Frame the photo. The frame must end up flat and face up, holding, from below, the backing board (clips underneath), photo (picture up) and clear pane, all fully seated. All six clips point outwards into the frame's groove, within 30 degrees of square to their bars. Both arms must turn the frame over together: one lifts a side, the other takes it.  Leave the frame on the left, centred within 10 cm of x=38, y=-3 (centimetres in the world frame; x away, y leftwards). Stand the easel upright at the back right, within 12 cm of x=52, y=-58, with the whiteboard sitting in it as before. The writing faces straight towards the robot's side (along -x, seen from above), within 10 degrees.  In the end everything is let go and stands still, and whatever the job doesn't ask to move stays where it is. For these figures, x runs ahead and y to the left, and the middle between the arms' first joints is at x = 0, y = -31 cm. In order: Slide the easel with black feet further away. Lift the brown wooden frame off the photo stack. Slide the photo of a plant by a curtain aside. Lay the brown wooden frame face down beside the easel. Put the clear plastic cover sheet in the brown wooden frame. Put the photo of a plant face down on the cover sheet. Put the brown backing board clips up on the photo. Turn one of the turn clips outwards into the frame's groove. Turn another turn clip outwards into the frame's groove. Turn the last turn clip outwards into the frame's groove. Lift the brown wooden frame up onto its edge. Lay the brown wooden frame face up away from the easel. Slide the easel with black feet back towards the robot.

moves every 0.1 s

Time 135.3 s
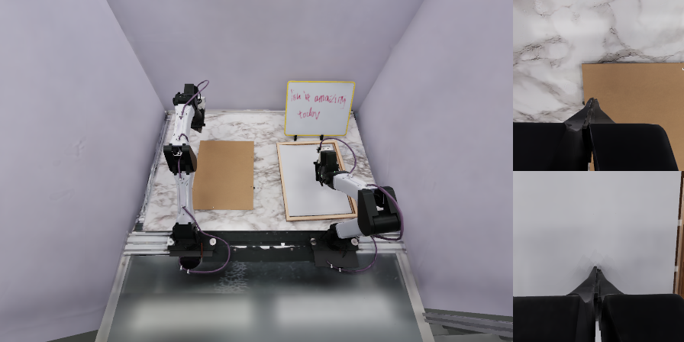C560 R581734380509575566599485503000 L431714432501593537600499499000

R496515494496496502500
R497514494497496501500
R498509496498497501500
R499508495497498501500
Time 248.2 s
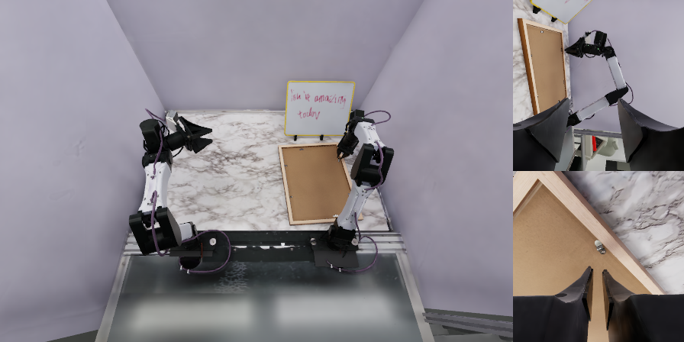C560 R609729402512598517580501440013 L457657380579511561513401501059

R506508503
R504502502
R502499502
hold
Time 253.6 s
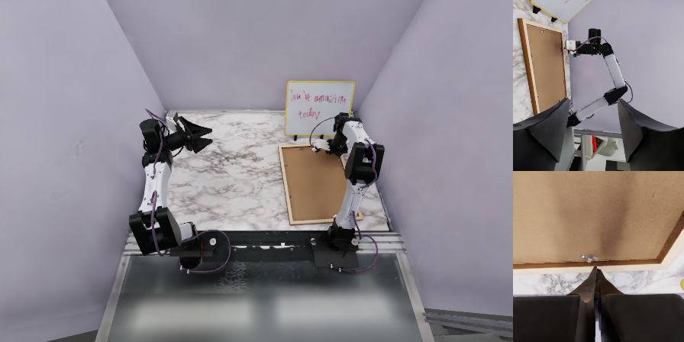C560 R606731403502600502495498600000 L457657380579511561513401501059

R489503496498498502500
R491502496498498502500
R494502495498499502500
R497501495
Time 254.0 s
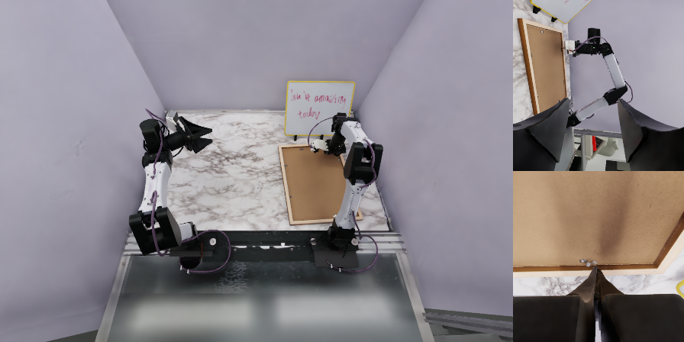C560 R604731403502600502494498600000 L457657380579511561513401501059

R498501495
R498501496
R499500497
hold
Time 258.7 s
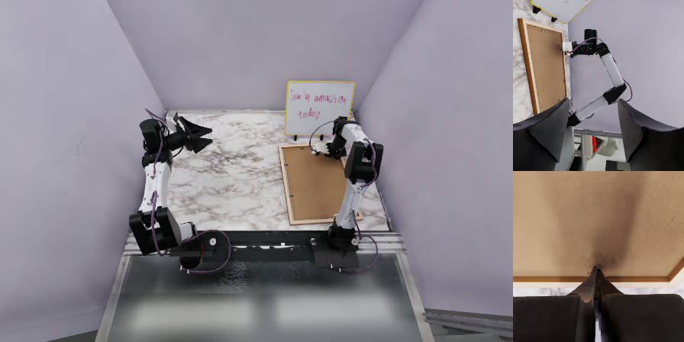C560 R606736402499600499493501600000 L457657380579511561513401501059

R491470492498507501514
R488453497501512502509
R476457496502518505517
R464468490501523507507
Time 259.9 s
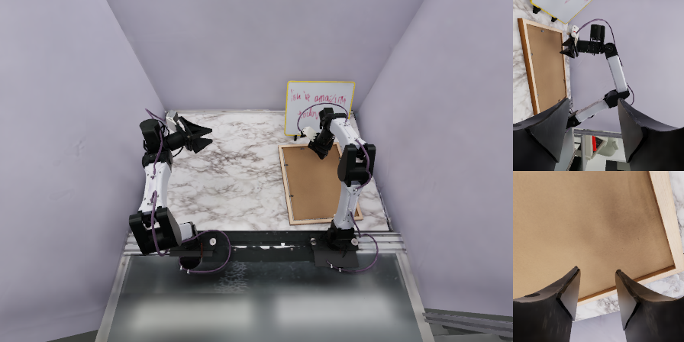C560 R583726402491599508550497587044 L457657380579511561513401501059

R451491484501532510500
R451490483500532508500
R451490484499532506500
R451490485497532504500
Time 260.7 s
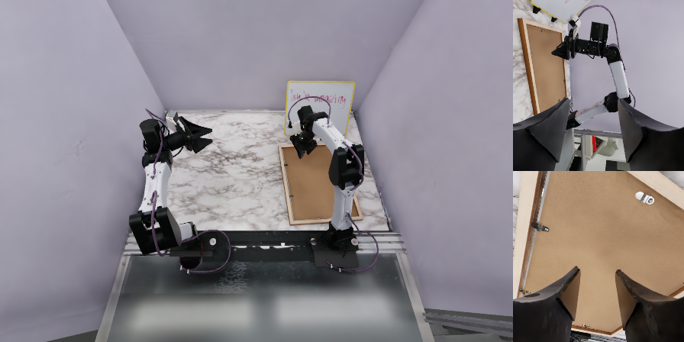C560 R557722399491598515587501549044 L457657380579511561513401501059

R460504481489532498500
R460504481489532497500
R460502487492529498500
R463501490495526499500
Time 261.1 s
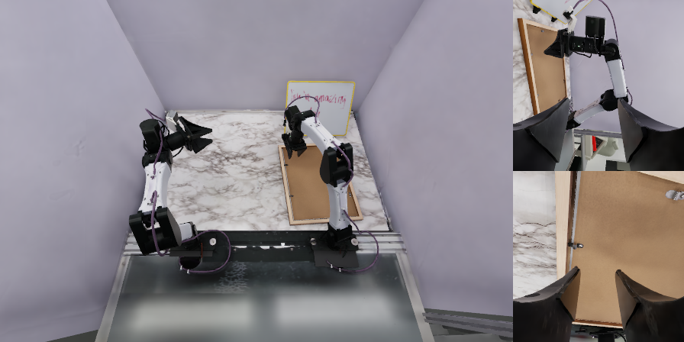C560 R545723399495599512597502525044 L457657380579511561513401501059

R469501492496521500500
R479508490496516499500
R487513488495511498500
R491516487494508497500
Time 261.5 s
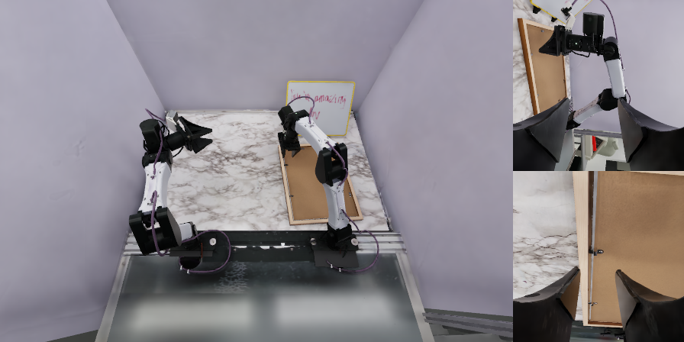C560 R539724399495599512599503512044 L457657380579511561513401501059

R492518487494506497500
R492518487494504497500
R492517487495503498500
R493514488496503498500
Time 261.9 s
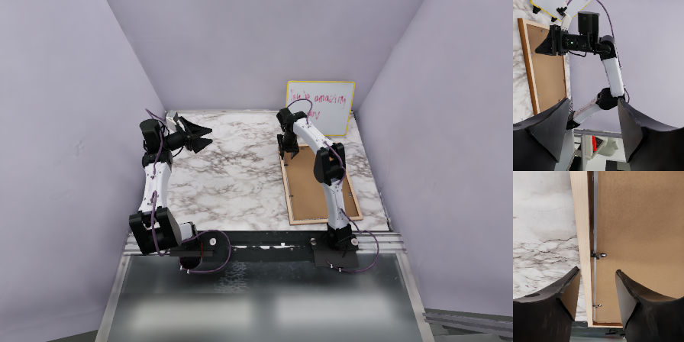C560 R538727399497599510600502509044 L457657380579511561513401501059

R494514488496502498500
R495515487496502498500
R496515487496501498500
R496513487496501498500
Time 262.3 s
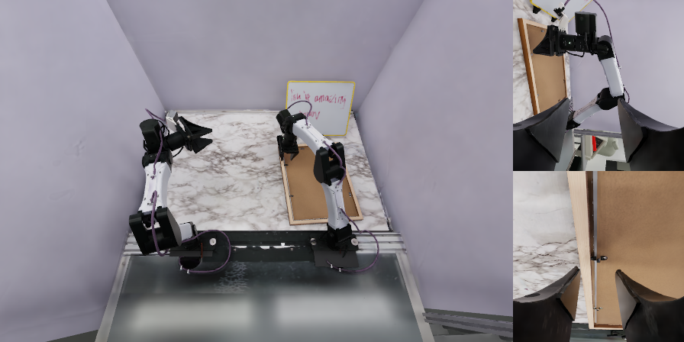C560 R539729398497600509600502508044 L457657380579511561513401501059

R495509489496501498500
R495507489497501498500
R495507489497501498500
R495507489497501498500
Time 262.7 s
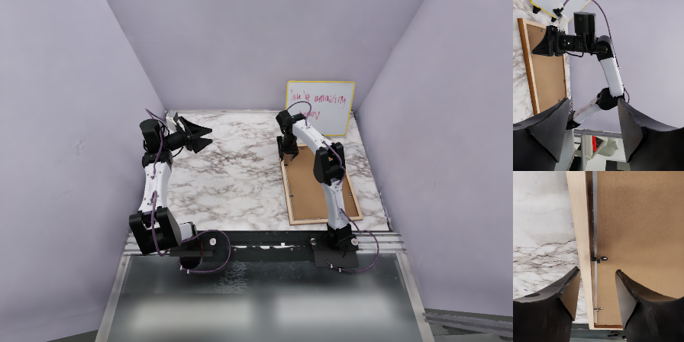C560 R538730397498600508600502508044 L457657380579511561513401501059

R496506490497501498500
R498504493
R501503496
R503503497
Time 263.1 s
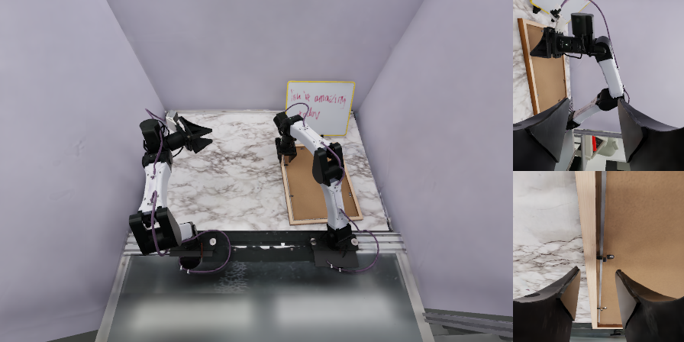C560 R537731396498600507600501507044 L457657380579511561513401501059

R503502497
R502501499
hold
hold
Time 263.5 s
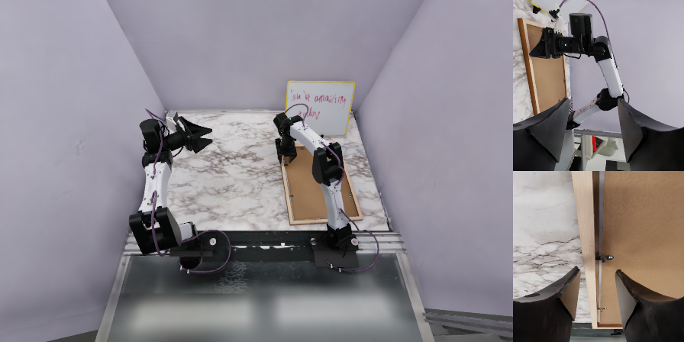C560 R537732395499600506600500507044 L457657380579511561513401501059

hold
R501498501
R500498501
R500498501
R500498501
R500498501
R500498501
R499501503
R497504504502500502500
R497507504
R497509504
R498512502500499501500
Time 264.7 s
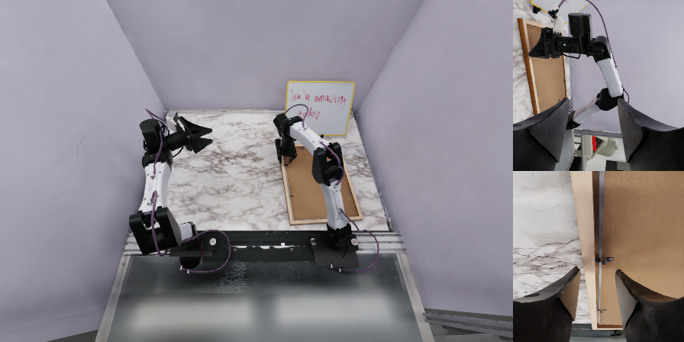C560 R537732395499600507600500507044 L457657380579511561513401501059

R498513501
R498512500
R498511500
R498508501
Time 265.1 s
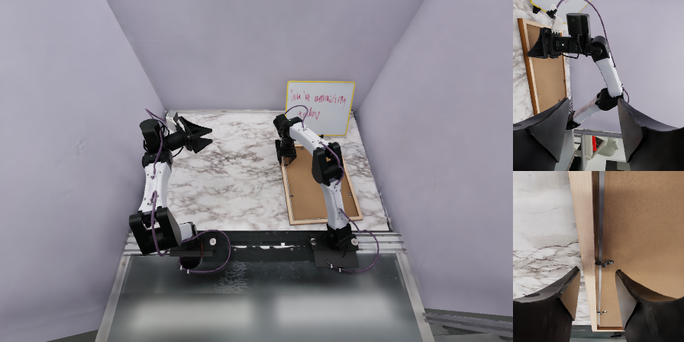C560 R537734395499600506600500507044 L457657380579511561513401501059

R498507501500500501495
R497507501500500501495
R496507500500500501490
R496506500500499501493
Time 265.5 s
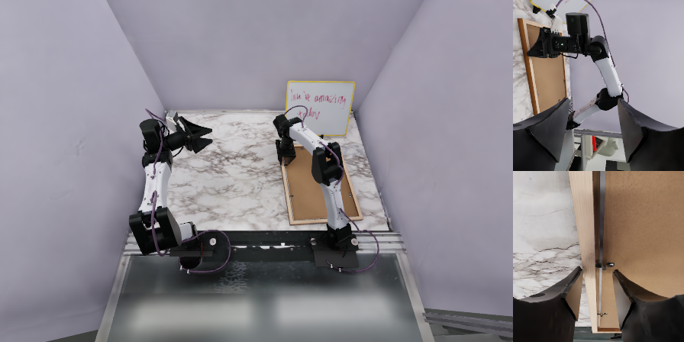C560 R537735396499600506600500507036 L457657380579511561513401501059

R497504500500500501490
R497502500500500501494
R496502500500500501490
R496502499500500501493
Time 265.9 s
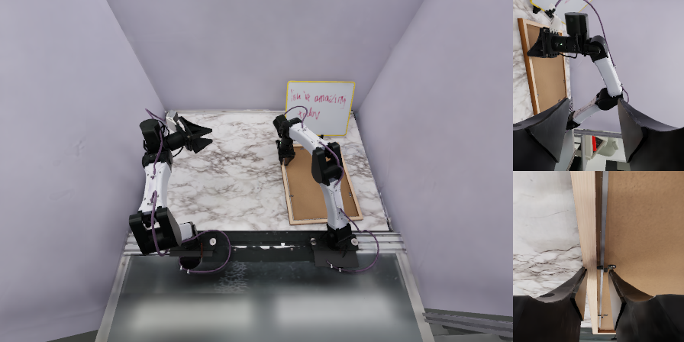C560 R536735396498600507600501507025 L457657380579511561513401501059

R496502499500500500489
R497502499500500500493
R498502499500500499495
hold
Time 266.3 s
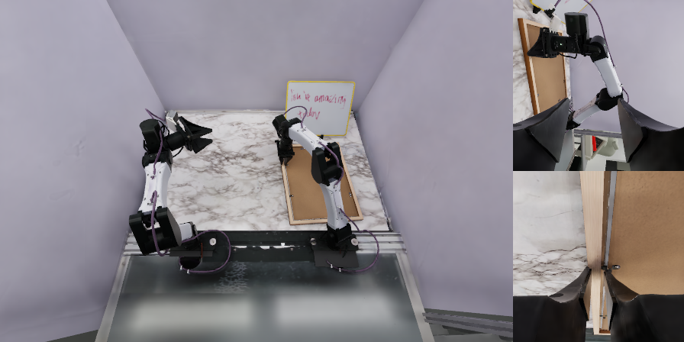C560 R535735396498600507600502507017 L457657380579511561513401501059

hold
hold
hold
hold
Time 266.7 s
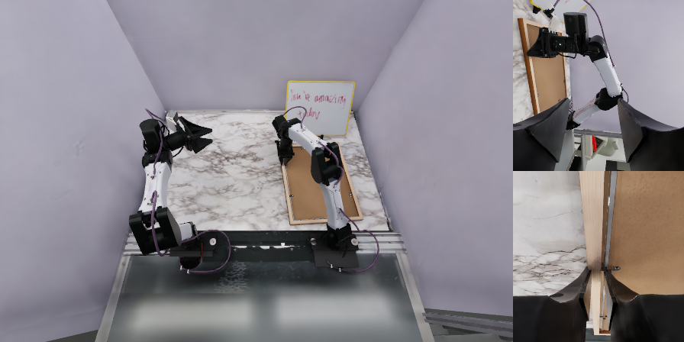C560 R535736396498600506600501507017 L457657380579511561513401501059

hold
hold
hold
hold
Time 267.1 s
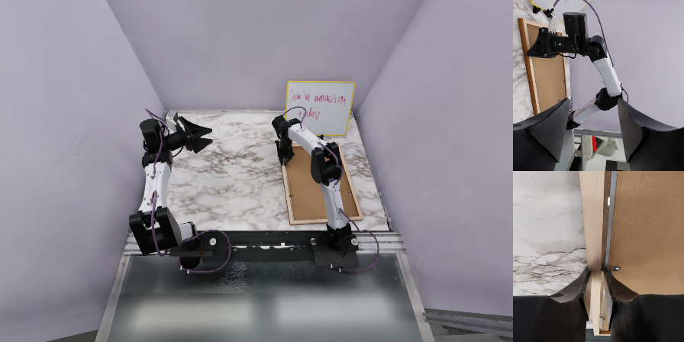C560 R535736396499600507600501507017 L457657380579511561513401501059

hold
hold
R501498500500500501512
R502498500500500501512
R504498500500500501522
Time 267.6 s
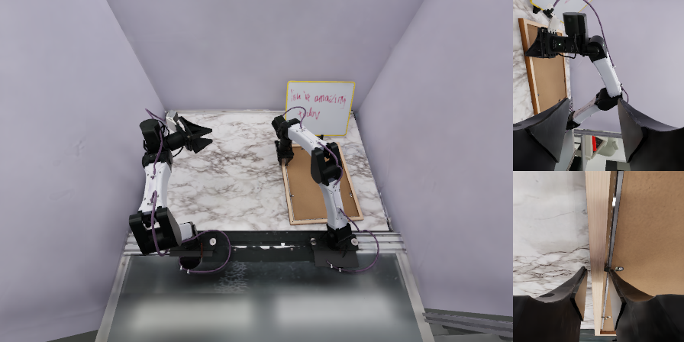C560 R535736396498600507600501507029 L457657380579511561513401501059

R506498500500500500514
R506498501500500500510
R505498501
R505500500
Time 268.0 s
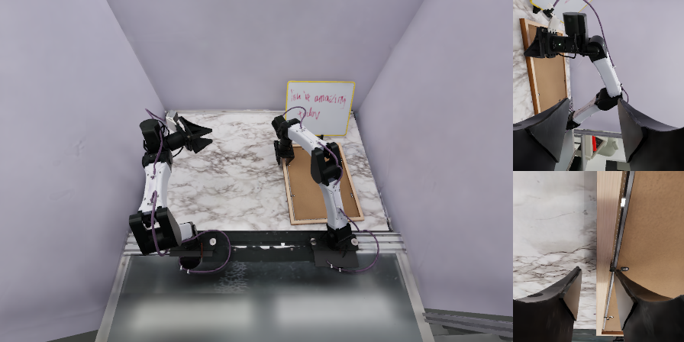C560 R535736396498600507600501507041 L457657380579511561513401501059

R504502499
R504502499
R505502499
R505501500499500500496
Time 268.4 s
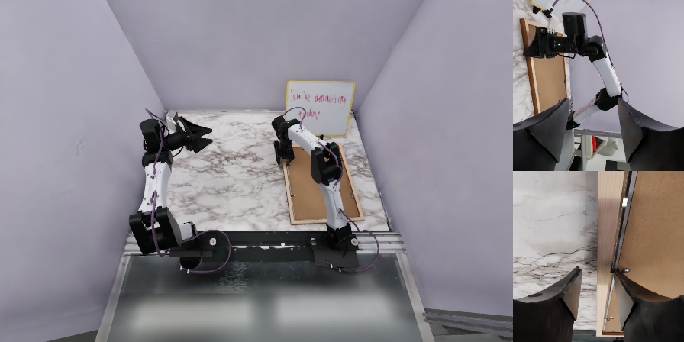C560 R535737395498600507600501507040 L457657380579511561513401501059

R504500500
R503499500500500500491
R502499500500500500494
R501499500500500500491
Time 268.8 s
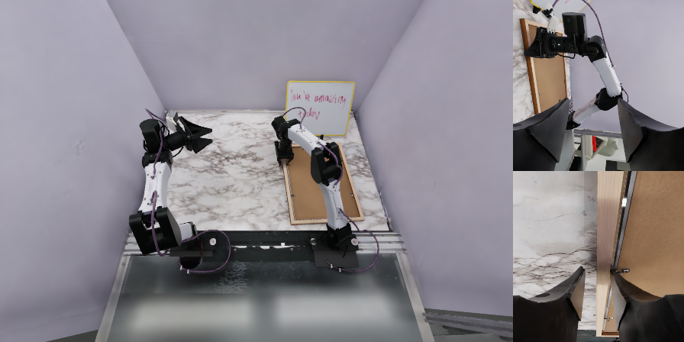C560 R535737396499600507600501507032 L457657380579511561513401501059

R501499500500500500494
R501499500500500500490
R500499500499500501494
R498499500499500502491
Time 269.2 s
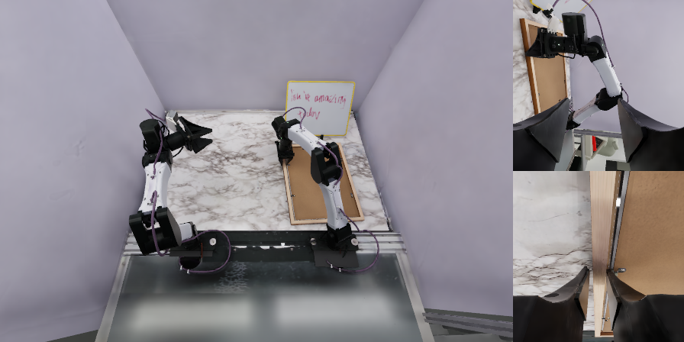C560 R536737396501600507600499507022 L457657380579511561513401501059

R496499500499500502494
R495499500499500502495
R495499501
R496499501
R495499502
R495499502
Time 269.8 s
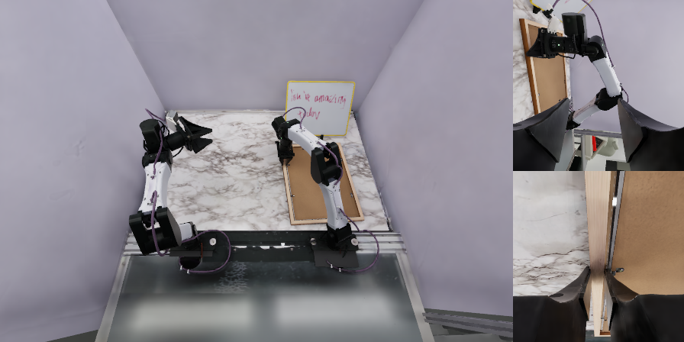C560 R536737395501600507600498507017 L457657380579511561513401501059

R495499502
R496499501
R496499501
R496499501
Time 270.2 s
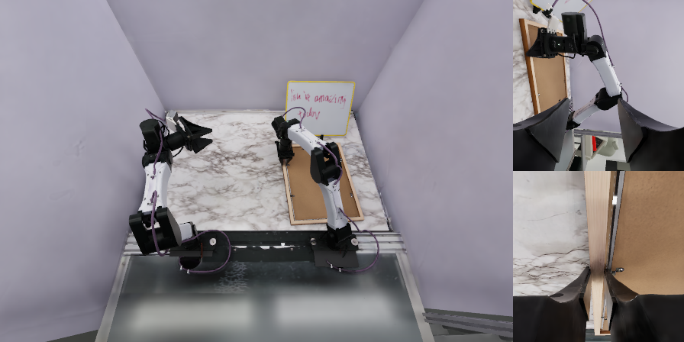C560 R536737395501600506600499507017 L457657380579511561513401501059

R497499501
R498499502
R499499502
R499499502
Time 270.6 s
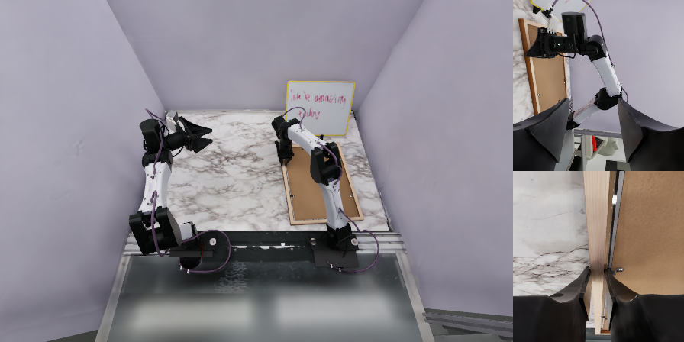C560 R535737395499600505600500507017 L457657380579511561513401501059

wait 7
R500498501
R501496500
R501494501
R501492502
R503492502501499500518
R507493501501499500518
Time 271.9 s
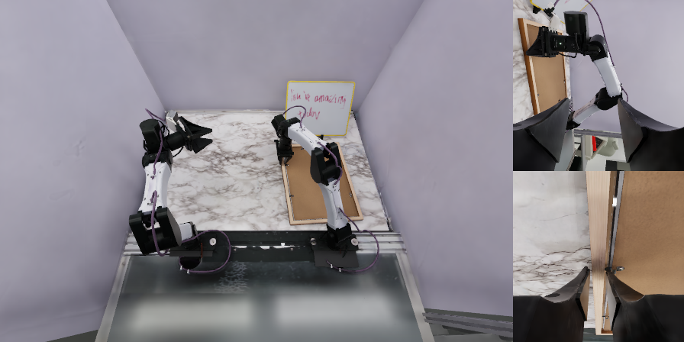C560 R534735396497600507600502507028 L457657380579511561513401501059

R511496497500499499529
R515497496499499498517
R515497496500499497511
R514497496500499497500
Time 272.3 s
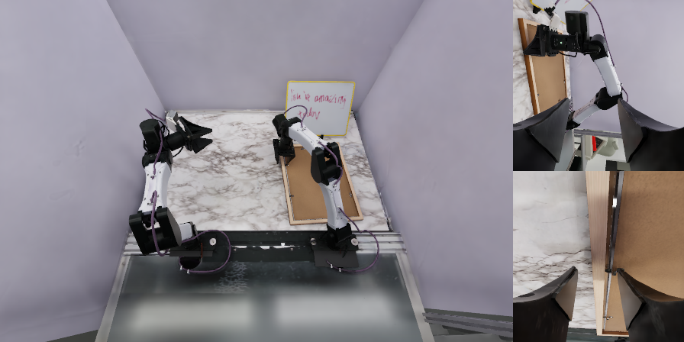C560 R534735397496600507600504506050 L457657380579511561513401501059

R512500495500499497500
R511501495500498497500
R511503493499498497500
R512504493499498497500
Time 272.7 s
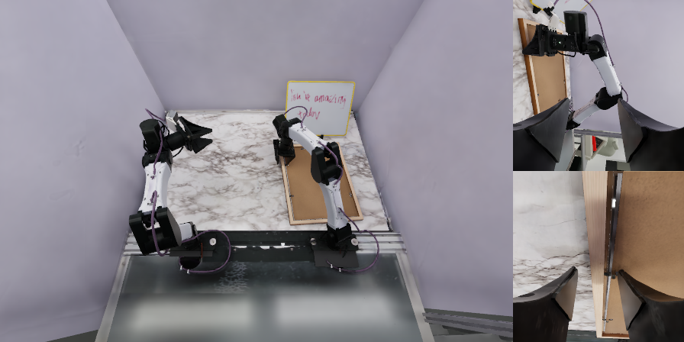C560 R535736397496600507600504506050 L457657380579511561513401501059

R512503493499498497500
R512501493499498496500
R512500492499498496500
R512500492498498496500
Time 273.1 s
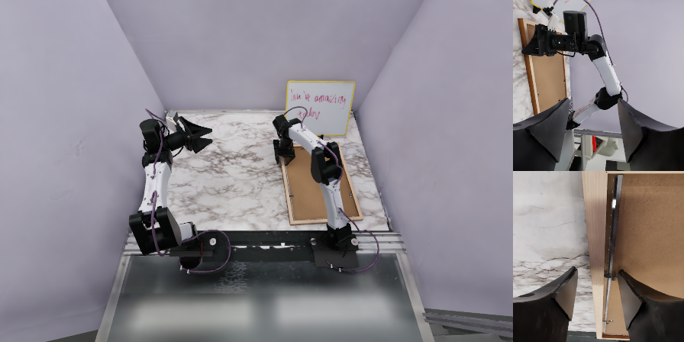C560 R534737397495600508600504506050 L457657380579511561513401501059

R512500492499498496500
R512500492498498496500
R512500492498498496500
R511500493498499496500
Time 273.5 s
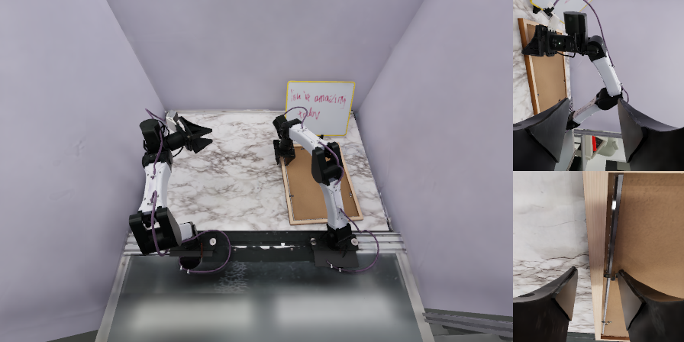C560 R535737397495599509600504507050 L457657380579511561513401501059

R510500494498499496500
R509500495498500497500
R506500495498500498500
R503500496
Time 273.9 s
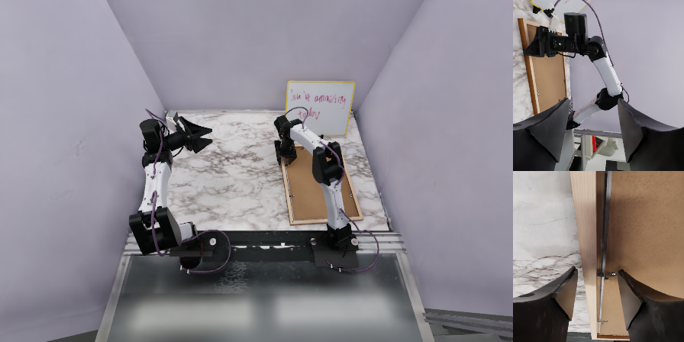C560 R537737397497600508600502508050 L457657380579511561513401501059

R502500496
R501500498
hold
hold
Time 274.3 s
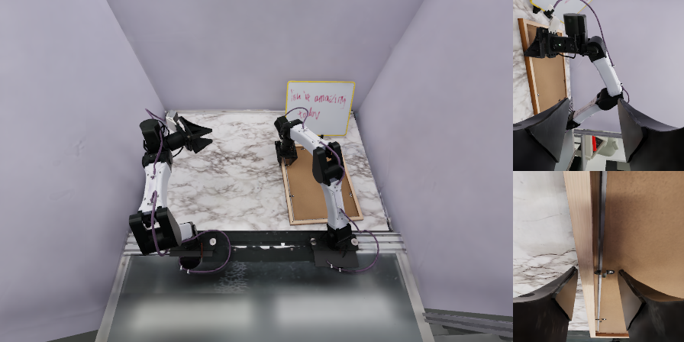C560 R538737396498600507600501508050 L457657380579511561513401501059

R498499501
R497499502
R497499502
R497499503
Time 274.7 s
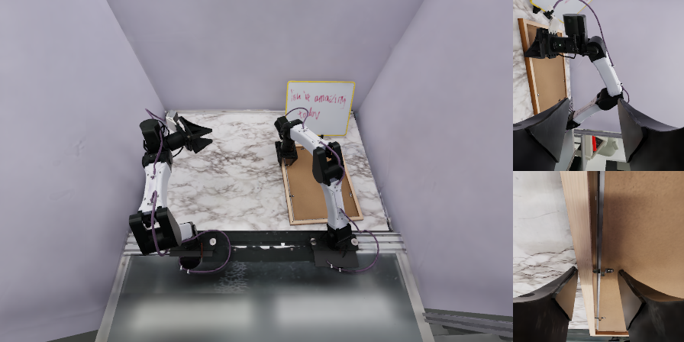C560 R538737395499600506600501508050 L457657380579511561513401501059

R497499503
R497499503
R496499502501501500494
R496499501500501500494
R495499501500500500488
R494499502501500500492
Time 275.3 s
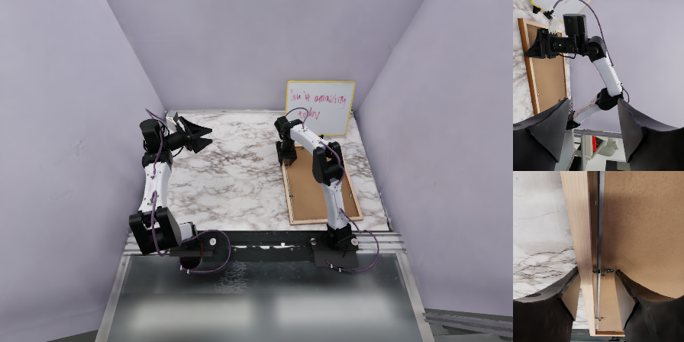C560 R538737395499600506600501508040 L457657380579511561513401501059

R493499503501501501487
R492499503501501501492
R492499503501501501487
R492499503501500500491
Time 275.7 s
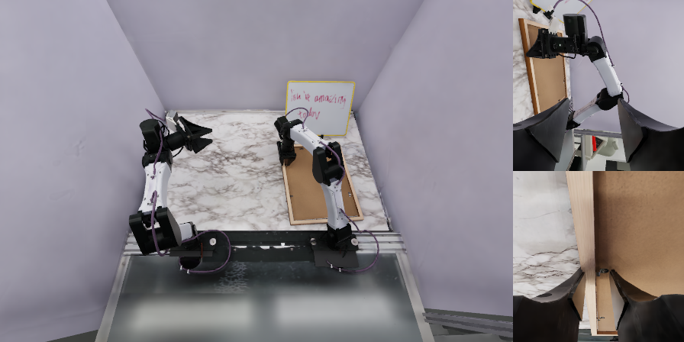C560 R538737395498600506600501507030 L457657380579511561513401501059

R491499504501500500486
R490499504501500501487
R490499504502500501487
R490499504
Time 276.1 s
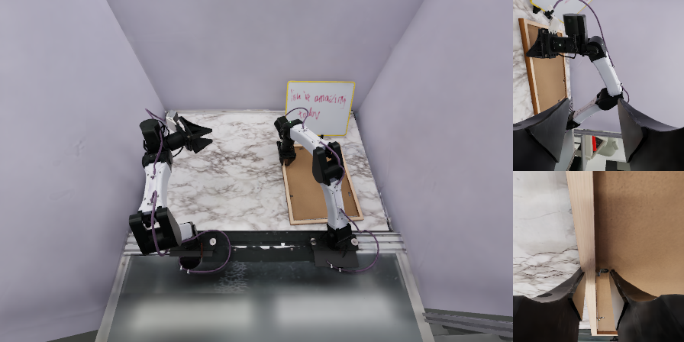C560 R538737395499600506600501507030 L457657380579511561513401501059

R490499504
R491499503
R491499503
R491499503
R493499503
R495499503
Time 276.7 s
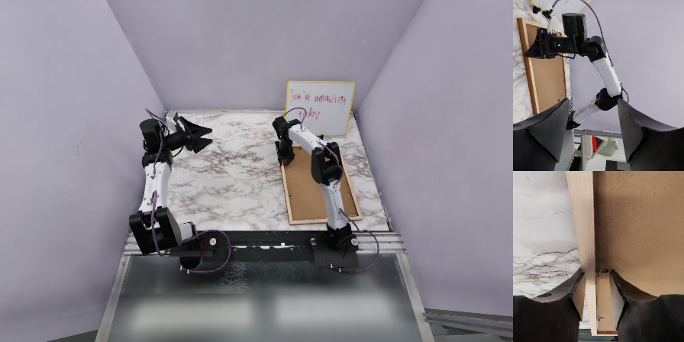C560 R536737395499600506600501508030 L457657380579511561513401501059

R498499503
R499499503
R499499503
R500499503
R499499502
R500500502
R500500502
R500500502
R500500502
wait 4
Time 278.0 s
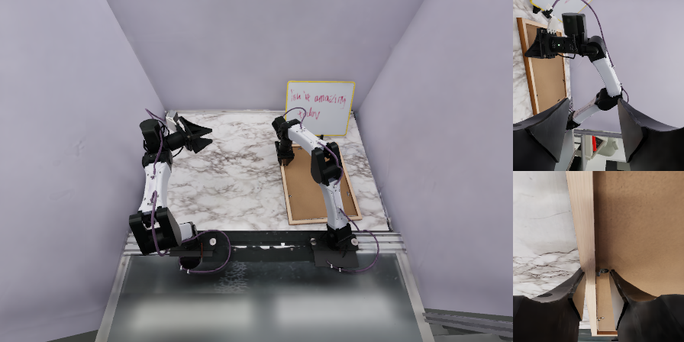C560 R536737395499600506600501507030 L457657380579511561513401501059

R499499501500500500514
R499498500
R500497500
R503497495498499498492
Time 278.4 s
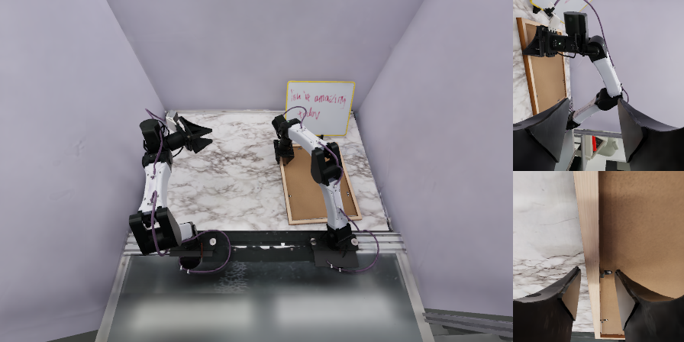C560 R534736397497600509600503506042 L457657380579511561513401501059

R505495492496498498491
R505492491496498497493
R508489487494498496500
R511489480491497495500
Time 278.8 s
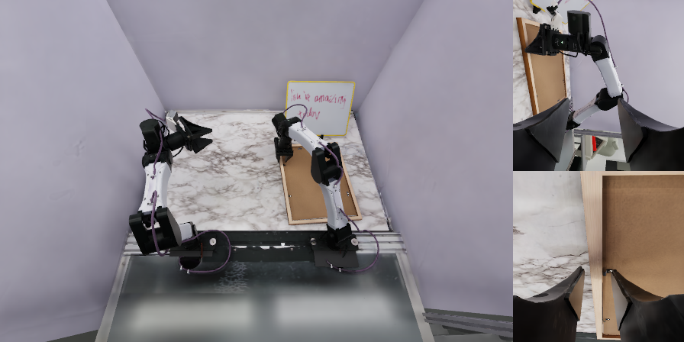C560 R533733399496599511600504505034 L457657380579511561513401501059

R514476486494497496500
R515463495499496498500
R528466498500497498493
R542474496500498497493
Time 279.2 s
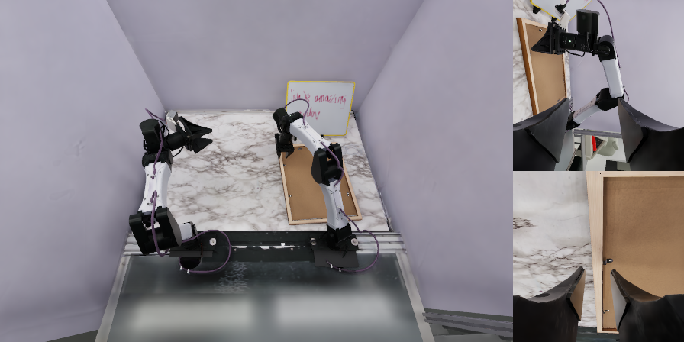C560 R534726401495599514600505505030 L457657380579511561513401501059

R551484491498498496495
R557491489498498495500
R555496490499497496500
R548498491500496496500
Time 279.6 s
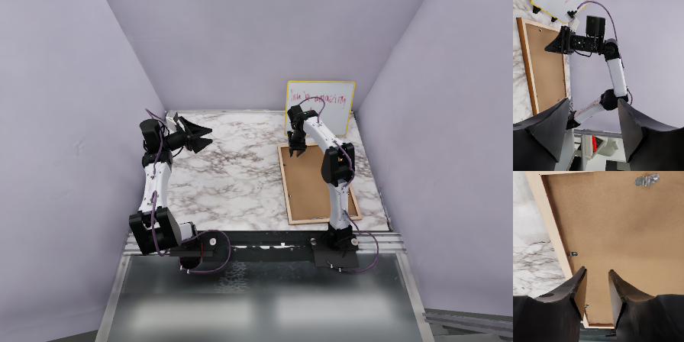C560 R549724401496599514600504500028 L457657380579511561513401501059

R549498493500496497493
R549497495501497497493
R546497495501496497494
R547497494501497497495
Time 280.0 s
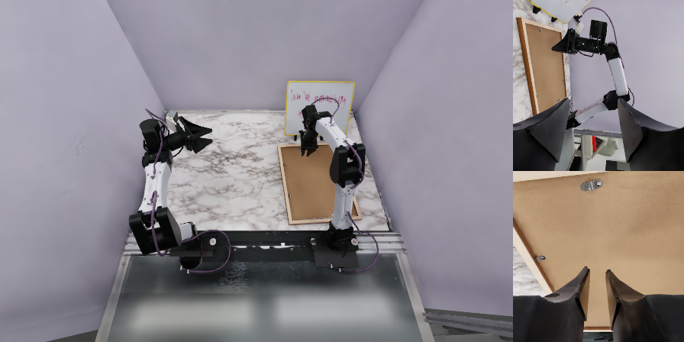C560 R563724402498598517600503497021 L457657380579511561513401501059

R547497494501496497500
R544498492500496498500
R546498492500496498500
R547498492500496498500
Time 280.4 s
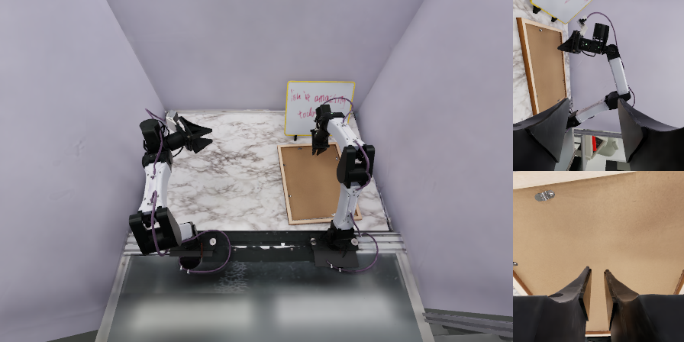C560 R576723404499598521600502494018 L457657380579511561513401501059

R542498491500496498500
R543498491500496498500
R543498492500496498500
R539498491500496499500
